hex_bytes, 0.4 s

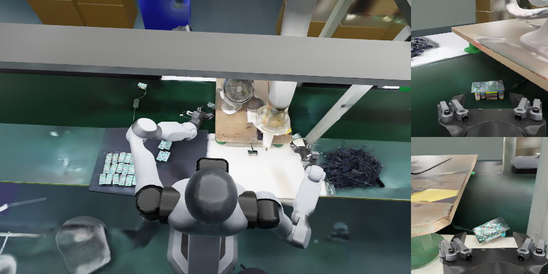R 617 1253 643, 0 37 93, 100 0 0, 80. L 53 1250 875, 45 38 81, 87 1 -49, 76. Camera 1279, 2 89 46, 100 -2 0

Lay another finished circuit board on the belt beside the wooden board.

81D7FA8B18008008001C67FF80E8CC7D68037EF267
